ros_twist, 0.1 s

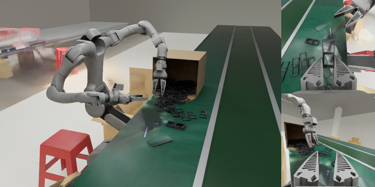R 426 -161 199, 72 68 -13, 70 -71 12, 73. L 471 43 164, 6 -49 -87, -99 -13 1, 48. Camera 946 -1674 810, -31 89 -34, 94 33 0

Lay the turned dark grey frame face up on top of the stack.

right_twist: {linear: {x: 0.099, y: 0.150, z: 0.018}, angular: {x: 0.38, y: -0.27, z: 1.26}}
right_gripper: {position: 0.073}
left_twist: {linear: {x: 0.047, y: -0.063, z: 0.145}, angular: {x: -0.84, y: -0.30, z: -0.67}}
left_gripper: {position: 0.041}
